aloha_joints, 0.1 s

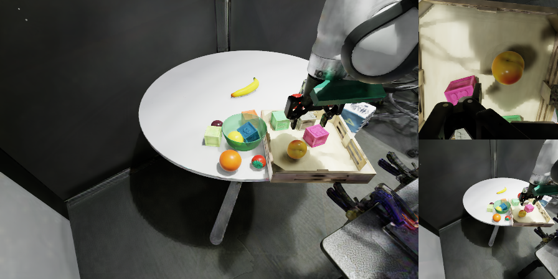R joints -4 7 18 -147 -5 154 45, 435 112 143, 0 0 -100, 44 90 0, 81. Camera 158 535 556, 65 -26 -71, -45 -89 -8
[-0.074, 0.130, 0.312, -2.570, -0.087, 2.695, 0.783, 0.91]

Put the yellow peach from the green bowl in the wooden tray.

done
